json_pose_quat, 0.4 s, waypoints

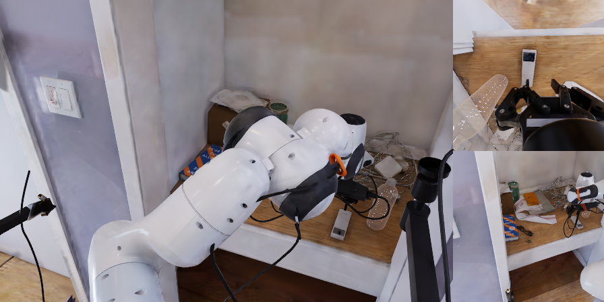R 689 -250 76, 13 -1 -99, -6 100 -1, 62. Camera -269 -311 889, 75 35 -56, 43 -90 0
{"arm": {"position": [0.689, -0.250, 0.076], "rotation": [0.063, -0.028, 0.998, -0.005], "gripper": 0.062}}

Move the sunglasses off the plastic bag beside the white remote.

{"arm": {"position": [0.695, -0.073, 0.084], "rotation": [0.070, -0.162, 0.984, 0.014]}}
